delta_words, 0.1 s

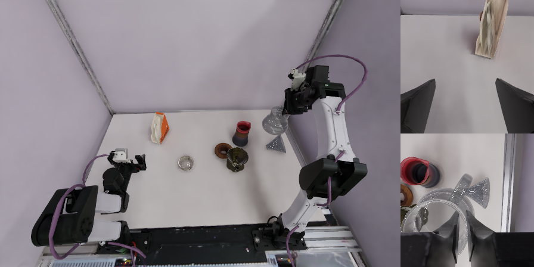R 363 512 555, -4 73 68, 100 1 4, 10. L -321 695 454, 1 4 100, 100 -3 -1, 86. Camera 808, -1 76 65, 100 1 0

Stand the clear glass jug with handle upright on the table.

R left 41 up 35 near 24 tipaway 4 ccw 5 close 10 L right 0
